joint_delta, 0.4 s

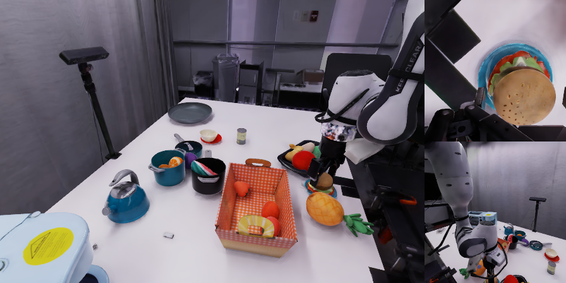R joints -24 20 2 -156 -4 177 22, 358 -132 45, 0 0 -100, 64 77 0, 88. Camera 518 512 525, 27 -81 -51, -95 -32 0

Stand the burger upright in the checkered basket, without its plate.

R502507497503499505500496
